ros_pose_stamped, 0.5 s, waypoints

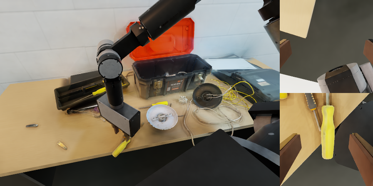R 387 -106 84, 0 0 -100, -92 -40 0, 47. L 493 462 278, 0 1 -100, -100 0 0, 74. Base. Head -30 42. Camera 121 -30 539, 64 -37 -67, -50 -87 0
right_pose: {position: {x: 0.3869, y: -0.1055, z: 0.0843}, orientation: {x: 0.835, y: -0.550, z: -0.002, w: 0.001}}
right_gripper: {position: 0.0472}
left_pose: {position: {x: 0.4932, y: 0.4618, z: 0.2781}, orientation: {x: -0.709, y: 0.706, z: 0.006, w: 0.004}}
left_gripper: {position: 0.0740}
base: {forward: 0.0000, left: 0.0000, turn_left: 0.000}
head: {pan: -0.523, tilt: 0.732}

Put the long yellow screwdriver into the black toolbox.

right_pose: {position: {x: 0.3751, y: -0.0844, z: 0.0487}, orientation: {x: 0.832, y: -0.554, z: 0.000, w: 0.002}}
right_gripper: {position: 0.0444}
left_pose: {position: {x: 0.4931, y: 0.4619, z: 0.2782}, orientation: {x: -0.708, y: 0.706, z: 0.006, w: 0.004}}
head: {pan: -0.520, tilt: 0.731}
